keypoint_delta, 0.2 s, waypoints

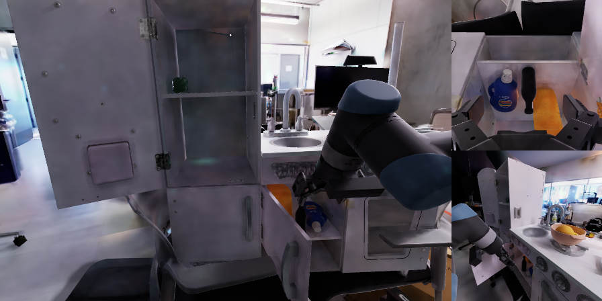R 218 260 506, -1 86 52, -100 0 -2, 85. Camera 152, -1 24 97, 100 4 0

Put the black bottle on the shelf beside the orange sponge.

R504467483506495509497495509
